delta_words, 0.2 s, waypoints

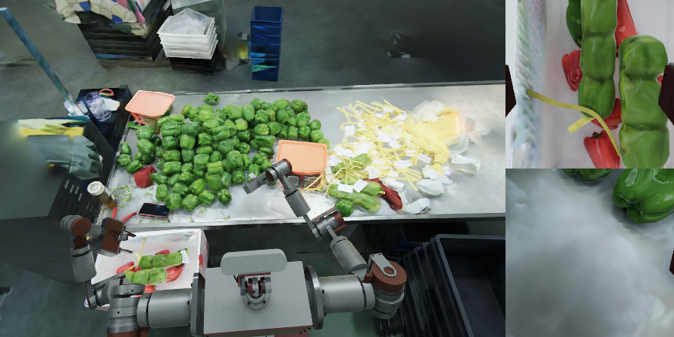R -34 1242 752, -31 88 37, 77 0 63, 83. L -605 1229 428, 44 90 4, 7 1 -100, 72. Camera 1368, -2 82 57, 100 3 0

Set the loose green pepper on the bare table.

R right 4 up 4 near 8 ccw 2 open 1 L up 1 tipaway 0 close 1
